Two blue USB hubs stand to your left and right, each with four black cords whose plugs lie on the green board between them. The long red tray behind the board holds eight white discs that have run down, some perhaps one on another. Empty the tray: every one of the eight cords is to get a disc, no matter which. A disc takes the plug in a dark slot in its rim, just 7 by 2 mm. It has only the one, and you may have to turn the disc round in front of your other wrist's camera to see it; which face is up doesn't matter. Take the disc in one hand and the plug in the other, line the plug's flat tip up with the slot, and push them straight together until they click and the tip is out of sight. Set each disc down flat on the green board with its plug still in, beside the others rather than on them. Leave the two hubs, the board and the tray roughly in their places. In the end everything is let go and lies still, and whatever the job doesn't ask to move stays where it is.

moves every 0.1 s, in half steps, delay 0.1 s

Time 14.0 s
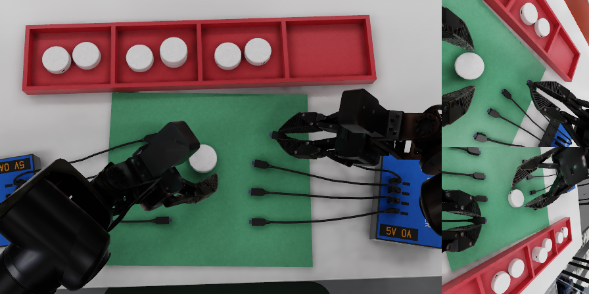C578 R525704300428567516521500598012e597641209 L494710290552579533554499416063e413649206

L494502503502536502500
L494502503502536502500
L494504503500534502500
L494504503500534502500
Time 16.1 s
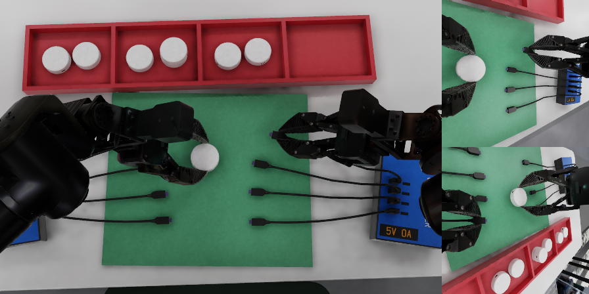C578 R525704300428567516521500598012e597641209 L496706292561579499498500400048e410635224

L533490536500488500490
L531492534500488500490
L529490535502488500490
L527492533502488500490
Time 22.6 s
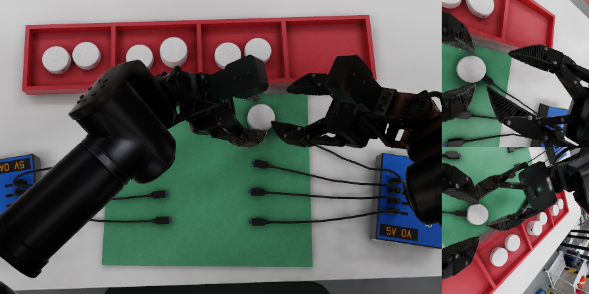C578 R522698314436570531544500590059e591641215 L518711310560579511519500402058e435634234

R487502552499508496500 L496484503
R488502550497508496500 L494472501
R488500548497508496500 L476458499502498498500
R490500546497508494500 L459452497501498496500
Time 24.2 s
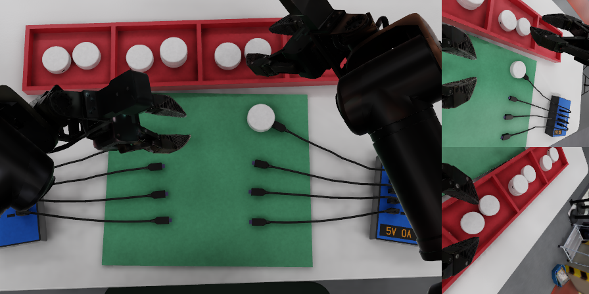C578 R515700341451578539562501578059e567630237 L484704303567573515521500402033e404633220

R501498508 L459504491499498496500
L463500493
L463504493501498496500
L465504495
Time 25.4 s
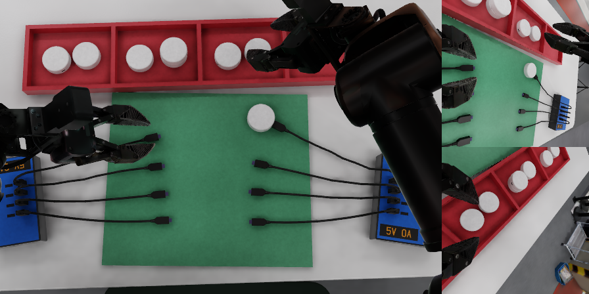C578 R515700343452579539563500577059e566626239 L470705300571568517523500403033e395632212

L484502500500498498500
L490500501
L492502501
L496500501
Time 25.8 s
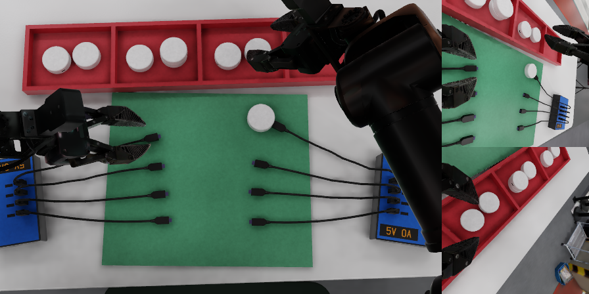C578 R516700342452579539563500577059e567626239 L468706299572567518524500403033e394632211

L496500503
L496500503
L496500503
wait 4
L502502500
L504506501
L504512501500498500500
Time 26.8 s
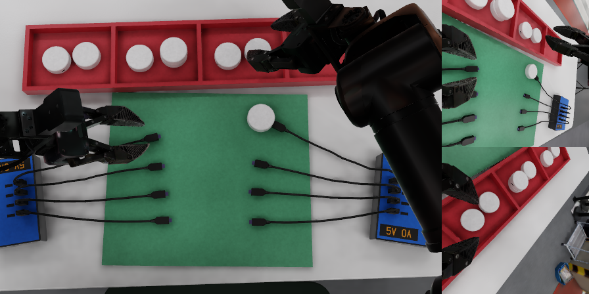C578 R516700343452579539563500577059e567626239 L468706300572567518524500403033e394632211

L506514499
L506514497
L504514497
L502518498
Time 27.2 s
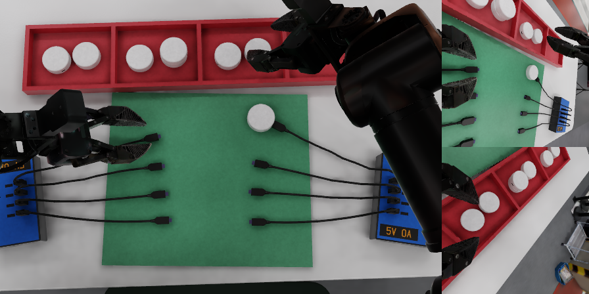C578 R516700343452579539563500577059e567626239 L468707300572567519525500403033e395633211

L501518496
L503516496
L504516497
L502516498
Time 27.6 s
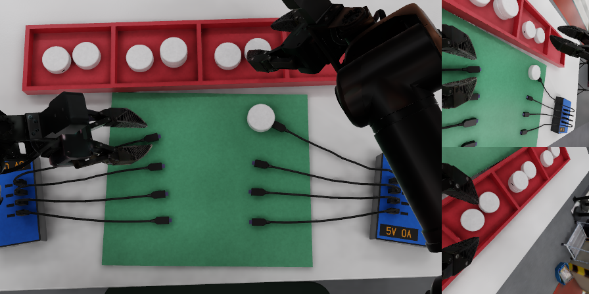C578 R516700343452579539563500577059e567626239 L468710300572567519525500403033e396634211

L502516498
L502516498
L503516496
L501516496
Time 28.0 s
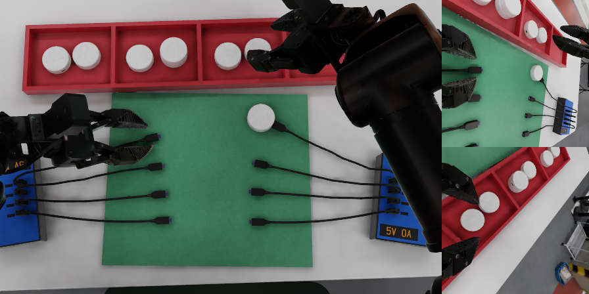C578 R516700343452579539563500577059e567626239 L468712300572567519525500403033e397635212

L501514496
L500500500
L500500500500500500500
hold
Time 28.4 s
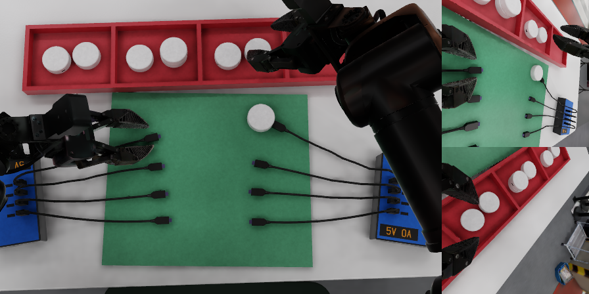C578 R516700343452579539563500577059e567626239 L469712300572566519525500403033e398635212

hold
hold
hold
R498508500497500496500 L500500498
R498518498495500493500 L501500496
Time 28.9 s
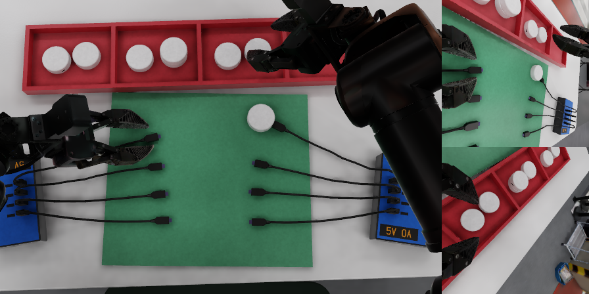C578 R516700343453579539563500577059e566626240 L469713300572566519525500403033e398635212

R494526497493498493500 L501500494498500502500
R496532499495498495500 L501498494
R500536500 L499498496
R500538498
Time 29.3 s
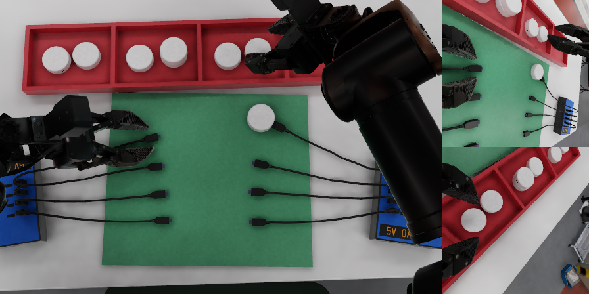C578 R515706343456582536563500578059e560623242 L468712300572567519525500403033e397635212

R502530498
R500520498
R500510500500500500474 L502500500500500500473
R500504498500500500474 L502500500500500500473
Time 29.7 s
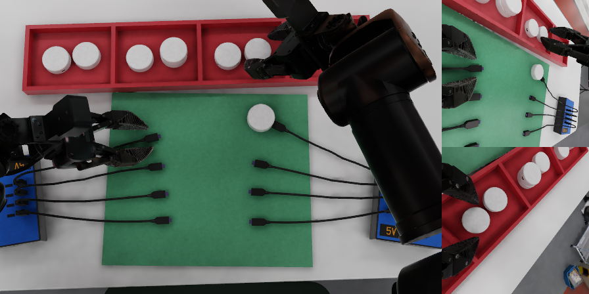C578 R515710342456583536563500578057e557623242 L468712300572567519525500403029e397635212

R500500500500500500480 L502500500500500500480
R498502500498500500486e499492504 L500500500500500500494
R498502498498500500486 L500500500500500500494
R500500500500500498486e504500499 L500500500500500500494
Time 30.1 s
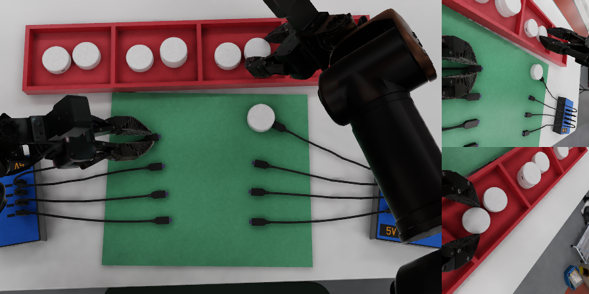C578 R515710342456583535563500578048e557622243 L469712300572567519525500403013e397635211

R500488498 L500494500
R502476498 L500486500
R495460495502508500490 L496476499
R488452485500516500490 L492468501
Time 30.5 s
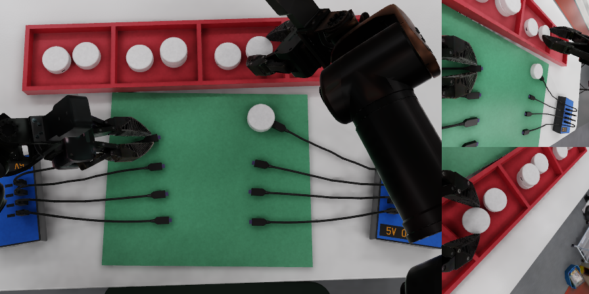C578 R516707342458583536565500576048e560624242 L469711299572567518525500403013e396634211

R474468459500518502490 L488466504
R466486442501518504490e537546463 L490468501502502500490
R464504426499518504490e524554456 L490474501
R468504430498520500490 L492478503
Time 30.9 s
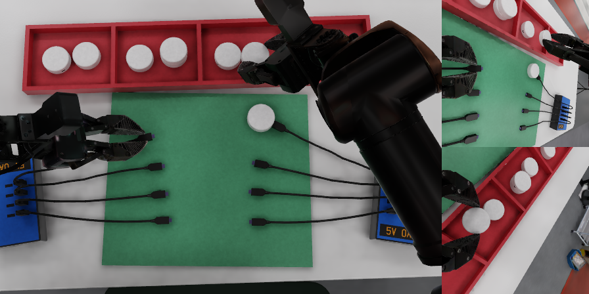C578 R514701335464583543576499565048e567632235 L466706298572567518524500403013e394632210

R461504431499520504490 L496486503
R456506429499520504490 L501490504
R463508430497520504490 L501494504
R457506433497518506490e469542452 L501494504
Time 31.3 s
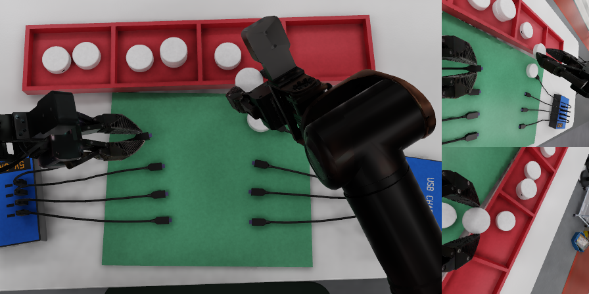C578 R510702321474583550587498550048e563644223 L466705298572567518524500403013e393631210

R460506439497520504490e468534454 L501494504
R466506442498520502490 L500494502
R460504443499518504490
R462506442497518504490
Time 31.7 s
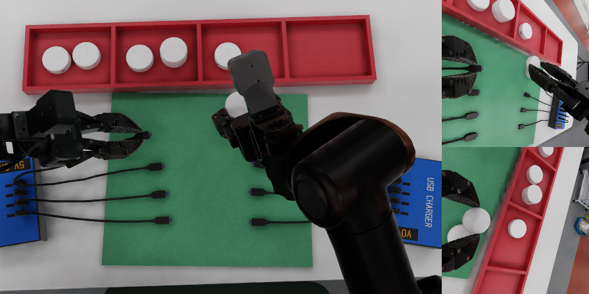C578 R507702312481582553593498536048e557651215 L466704299572567518524500403013e393631210

R463504446497520504490
R467506452498520502490
R468508454498518502490
R465506452498518502490
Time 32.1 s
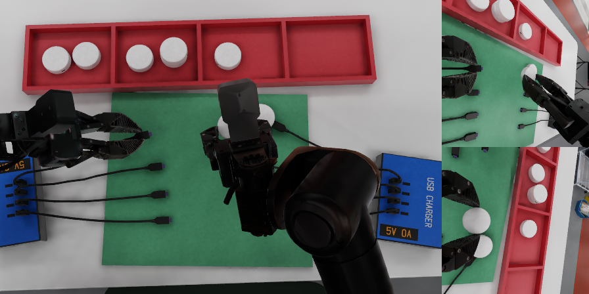C578 R504702303490582556598499519048e554655207 L466704299572567518524500403013e392631210

R466504456498518502490
R466506456496518503490e502506484
R469508462496518503490
R473512467498518502490
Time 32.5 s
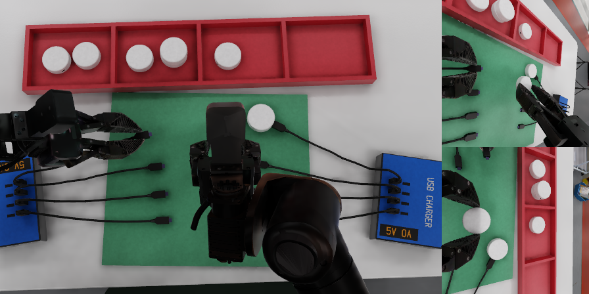C578 R501702296499582557600499502048e554657202 L466704299572567518524500403013e392631210

R475516475498518502490
R478520483498514502490e501498504
R482518488496508503490
R487518492496510501490
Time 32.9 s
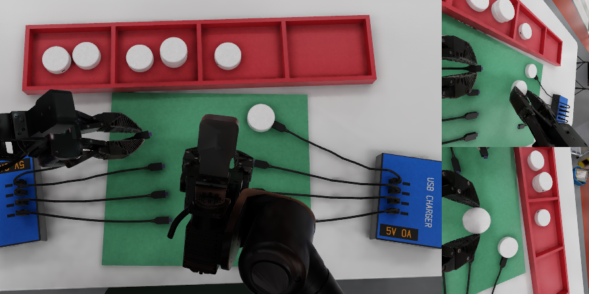C578 R500705293507582557599500488048e553658200 L466704299572567518524500403013e392631210

R485518494498514500490
R481516492498510500490e502494516
R485514492498508500490e507494519
R489512495498508500490
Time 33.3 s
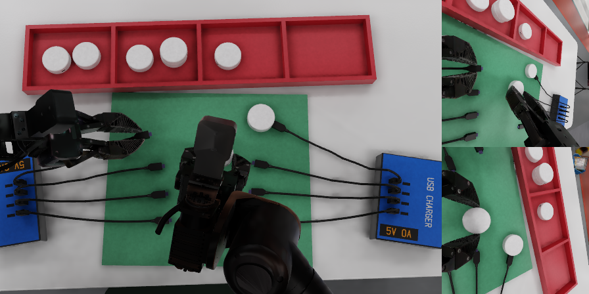C578 R500707293513582556597500477048e552657201 L466704299572567518524500403013e392631210

R487512492
R485508492
R487506492
R487504492
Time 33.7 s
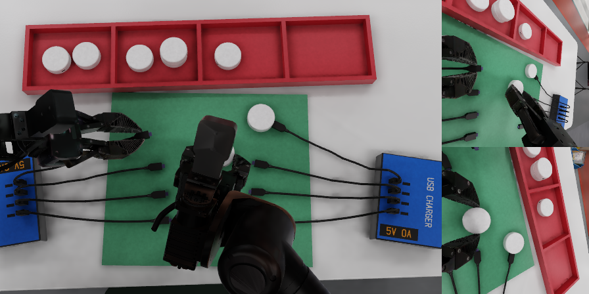C578 R500708293515582555597500474048e553657202 L466704299572567518524500403013e392631210

R487504492
R487504492
R491504495
R494502499
hold
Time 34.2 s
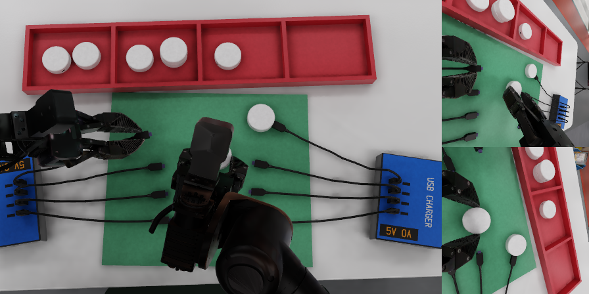C578 R498709292514583554597500475048e552657202 L466704299572567518524500403013e392631210

hold
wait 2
R500506498500506500490
R499510496500514500490
R499514492500512500490
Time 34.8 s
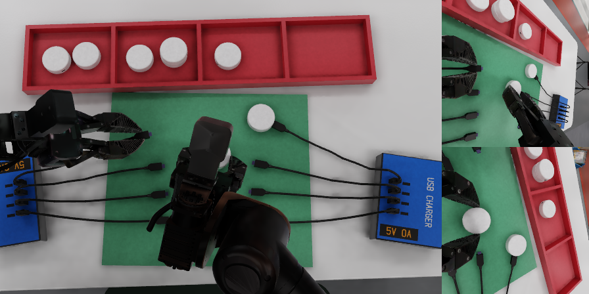C578 R498709293515583554596500472048e552657202 L466704299572567518524500403013e392631210

R497514496500508500490
R500508498500504500516e506496513
R500502500500500498516e508496511
R504502501500500498513
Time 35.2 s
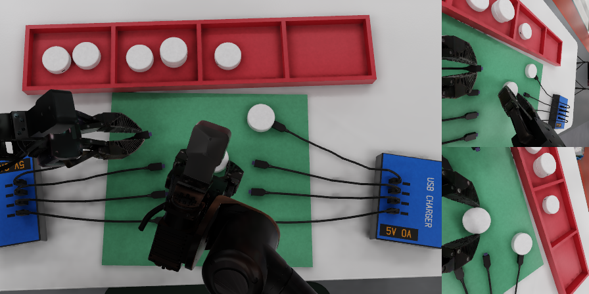C578 R497711292518583553594501467053e551657203 L466704299572567518524500403013e392631210

R502500500500500500506
hold
hold
hold
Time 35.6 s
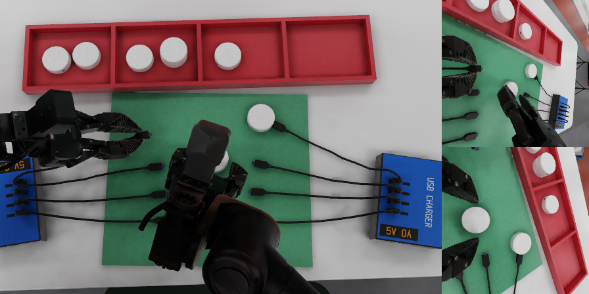C578 R498711292518583553595500467063e553656204 L466704299572567518524500403013e392631210

hold
R500502500500492500500
R500500500500484500500
R500498502502472498500
R499496504502462500500e564486530
R501496504502460500500e571480535
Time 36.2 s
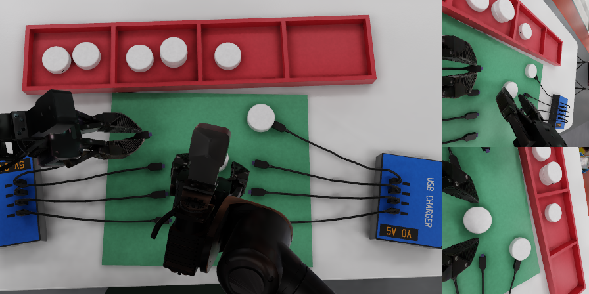C578 R497712291509583555598501482063e558656205 L466704299572567518524500403013e392631210

R505494509506460497500
R499494504504460499500
R501496504502462500500
R501496504502462500500
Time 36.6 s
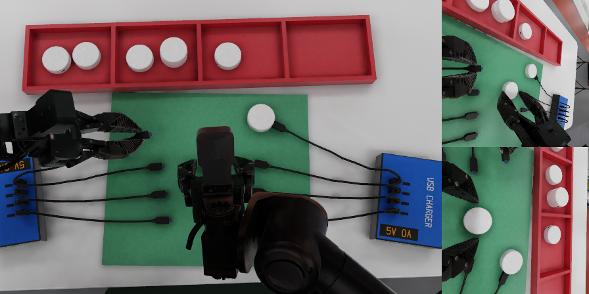C578 R497712291493582556599501511063e571652210 L466704299572567518524500403013e392631210

R501496504504460497500
R503496504504460497500
R501496504502462500500
R503496506502462500500
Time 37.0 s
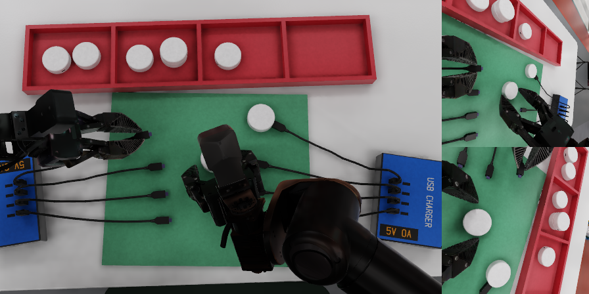C578 R496712291477582553592501540063e580646215 L466704299572567518524500403013e392631210

R503496504504460499500
R503496504504460499500
R502498502502462500500
R503496504502462500500
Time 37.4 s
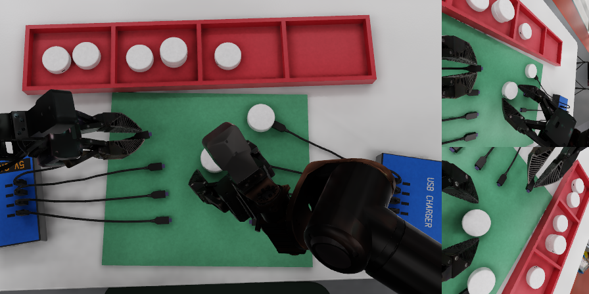C578 R495711291460581543574501567063e587638221 L466704299572567518524500403013e392631210

R504498503502462498500
R504500503502462498500
R503498504502460500500
R504500503502460500500
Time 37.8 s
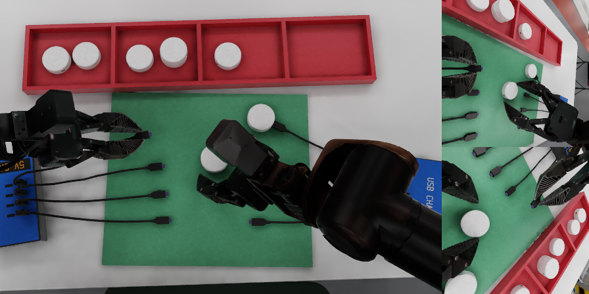C578 R495711290450580532555501584063e591632226 L466704299572567518524500403013e392631210

R504500503502462500500
R504502503502462500500
R504502503502462500500
R504502503502462500500
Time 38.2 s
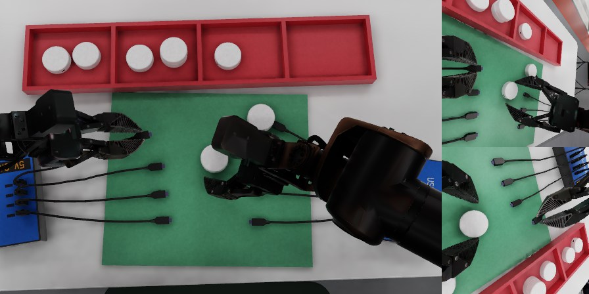C578 R495711290442579517528501596063e592625230 L466704299572567518524500403013e392631210

R503500504502462500500
R503500504500462500500
R503500504500462500500e472498516
R503502506502462500500e468502516
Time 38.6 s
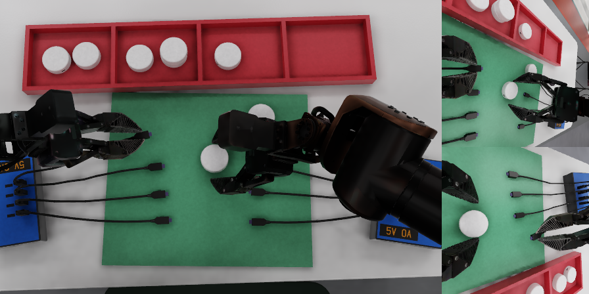C578 R495711290439579499499500600063e588622234 L466704299572567518524500403013e392631210

R501502504500464502500
R503502506500472500500
R503502508502480498500
R501500504502488500471
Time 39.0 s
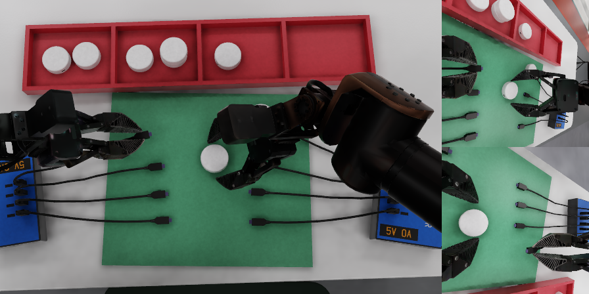C578 R495711290440579485476500597063e582622237 L466704299572567518524500403013e392631210

R500500502500496500471
R502502502500500498477
R500500500500500500486
R500502500500500500486
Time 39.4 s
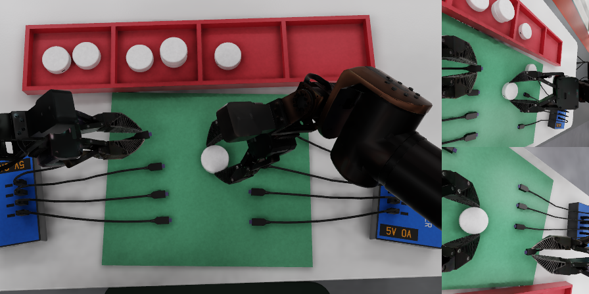C578 R495711290441579483473500596048e580622238 L466704299572567518524500403013e392631210

R500502500500500500486
R500490500
R500480500500502500490
R493468509500508500490
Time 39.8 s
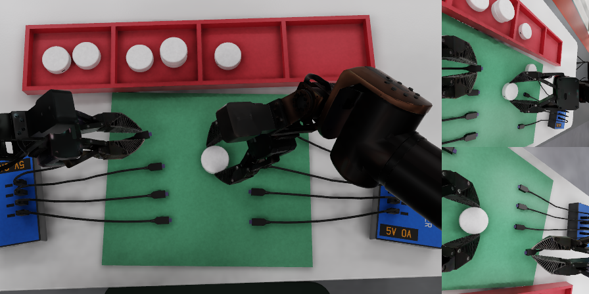C578 R495711290441579483473500596048e581622238 L466704299572567518524500403013e392631210

R484464518500514500490
R473470526502514502490
R468480532502516502490
R466486533500516500490
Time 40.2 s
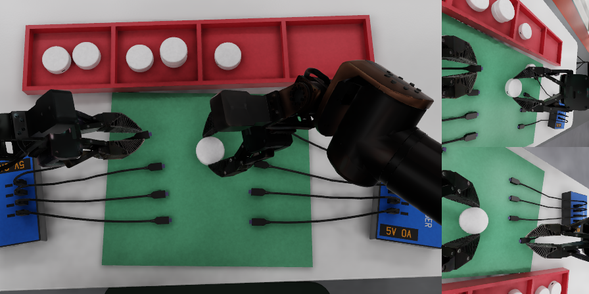C578 R492706294440579489482500598048e581620239 L466704299572567518524500403013e392631210

R466486533500516502490
R470488532500516502490
R473490528500516500490
R473490522500516500490
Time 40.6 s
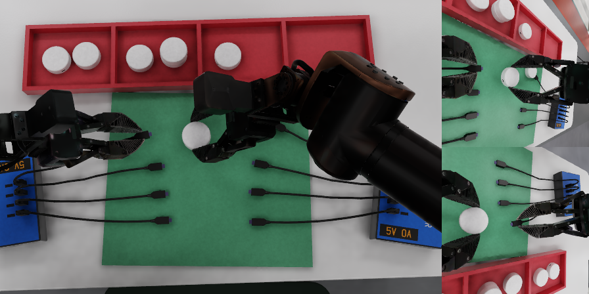C578 R486704300439579497496500600048e577620241 L466704299572567518524500403013e392631210

R474490520500516502490
R483492510500510502490
R484498500500508502490
R482498498500510500490 L500500500500496500490
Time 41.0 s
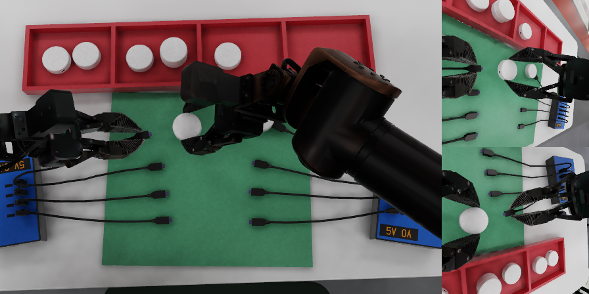C578 R483703303439579503505500600048e574621241 L466704299572567518524500403013e392631210

R481498496500510500490
R481496496500510502490e497516492 L502502498498496500490
R483498494500510502490
R481498492500510502490 L502500500500496500490
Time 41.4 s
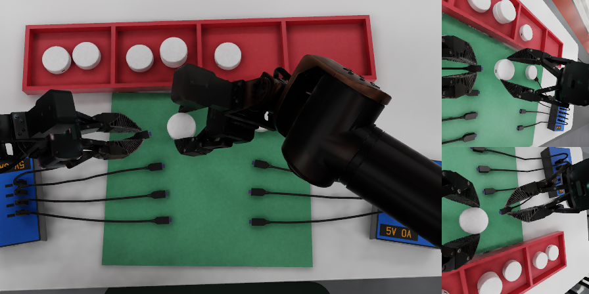C578 R480703303440579508512500599048e574622240 L466704299571567519526500404013e392631209

R483496494500508502490
R487498496498508502490
R492498499
R494496499
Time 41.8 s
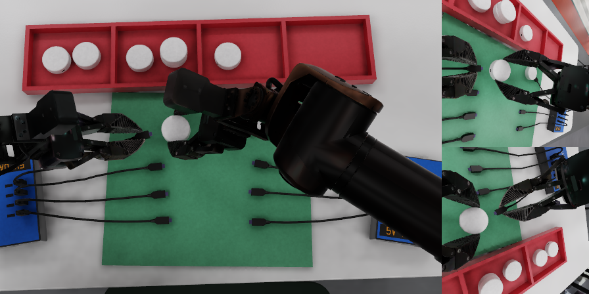C578 R478703302440579511518500598048e574624239 L466704299571567520527500404013e392631209

R496496501
hold
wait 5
L504498499
L508496497
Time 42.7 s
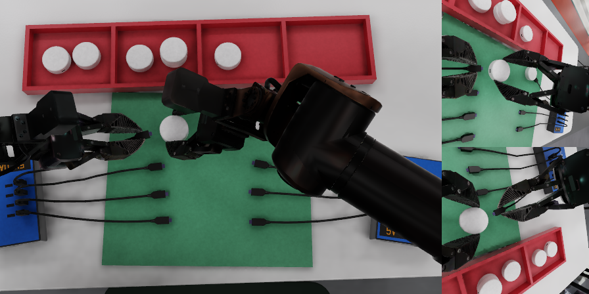C578 R478703302439579511518500598048e573624239 L466704299571567521528500404013e392631209

L512496496
L512496496
L510498499
L510500499
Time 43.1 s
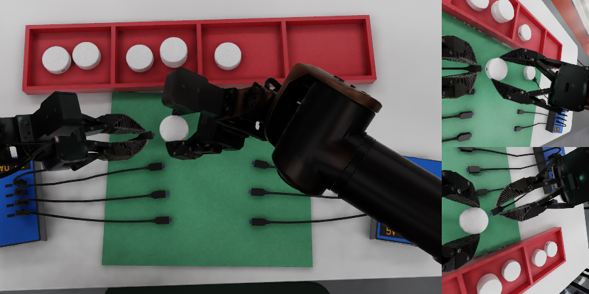C578 R477703302439579511518500598048e573624239 L468703298571568521528500404013e392631209

L510500501
L510500501
L510500501
L508500503
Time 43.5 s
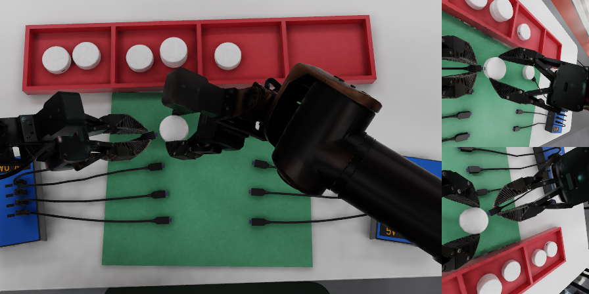C578 R477703302439579511518500598048e573624239 L469703298571567521528500404013e392631209

L512500502
L517500504
L514500502
L516498502
